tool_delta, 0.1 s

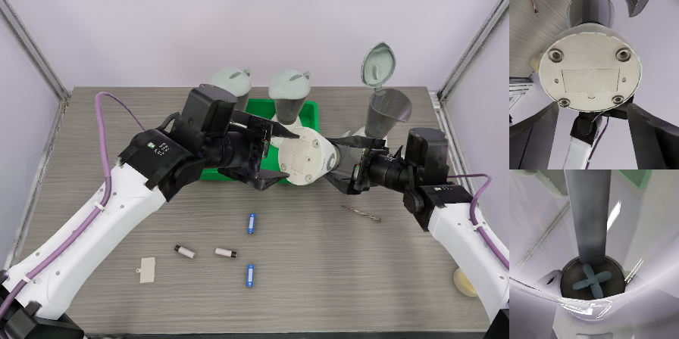R 152 618 389, -71 42 57, -20 65 -73, 62. L 56 538 345, 66 61 43, 19 -69 69, 65. Camera 850, 0 86 50, 100 -1 0

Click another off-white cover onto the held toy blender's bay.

R499499499500500500460 L502495501503501500501
